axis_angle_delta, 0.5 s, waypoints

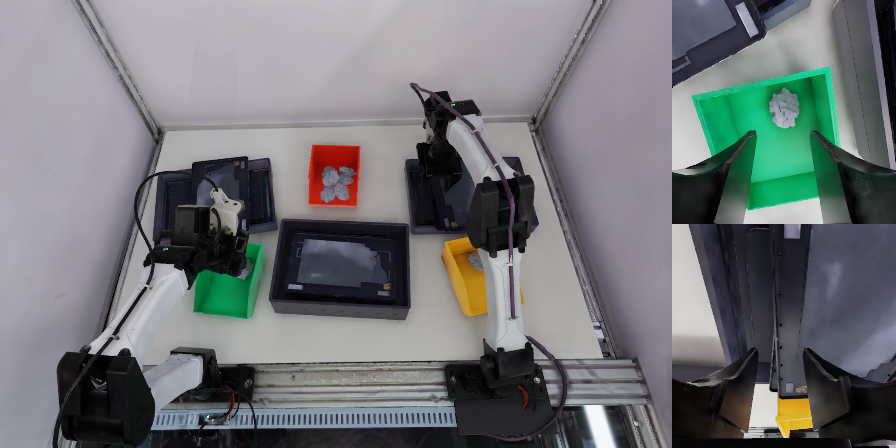R 462 -230 81, 16 -1 -99, 7 -100 2, 44. L 260 264 95, 56 -20 -80, -34 -94 0, 52. Camera -174 -1 953, 52 3 -85, -1 -100 -3

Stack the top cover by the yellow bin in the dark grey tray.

right position: -0.6 0.3 -1.2; rotation: 0.42 0.90 0.14 2.3; gripper: 4.4
left position: 0.0 0.0 0.0; gripper: 5.3
